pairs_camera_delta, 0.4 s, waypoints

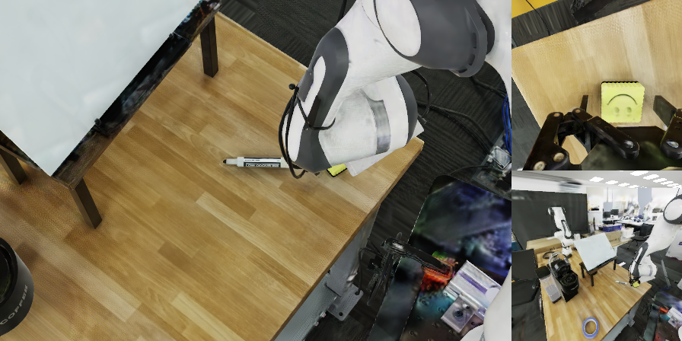R 139 -22 1320, 0 46 89, -82 51 -26, 88. Camera 1173, 0 -46 -89

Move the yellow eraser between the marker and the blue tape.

position x=+0 y=+0 z=-3 rotation rx=+0.0 ry=-0.1 rz=-0.2 grip=-43
